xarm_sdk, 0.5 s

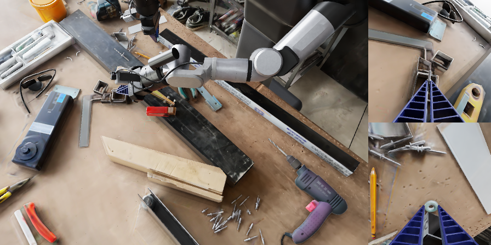R 299 -302 12, -1 3 -100, -78 -62 -1, 25. L 575 -169 49, 56 -60 -58, -55 -79 28, 7. Camera 788 435 959, -30 -34 -89, -75 66 -1
right.set_servo_cartesian([298.8, -301.6, 12.3, -179.7, 1.7, -51.7])
right.set_gripper_position(209)
left.set_servo_cartesian([575.4, -168.6, 49.0, 153.8, -50.1, -14.2])
left.set_gripper_position(56)

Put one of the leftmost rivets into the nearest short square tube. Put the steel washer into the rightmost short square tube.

right.set_gripper_position(0)
left.set_servo_cartesian([577.0, -165.0, 46.9, 153.3, -50.2, -14.3])
left.set_gripper_position(180)
